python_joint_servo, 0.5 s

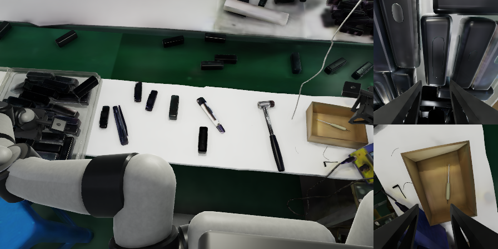R joints -45 72 -50 -90 10 18 -62, 449 -392 155, 8 19 -98, 95 -33 1, 44. L joints -28 69 -33 -49 -29 -29 -52, 319 643 67, 0 15 -99, -100 -4 0, 39. Camera 5 99 878, 44 5 -90, 10 -99 0
right.servo_j([-0.779, 1.263, -0.864, -1.567, 0.171, 0.307, -1.088])
right.gripper.move(0.044)
left.servo_j([-0.485, 1.203, -0.572, -0.849, -0.514, -0.514, -0.901])
left.gripper.move(0.039)

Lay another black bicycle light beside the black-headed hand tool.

right.gripper.move(0.045)
left.servo_j([-0.449, 1.140, -0.504, -0.805, -0.581, -0.526, -0.891])
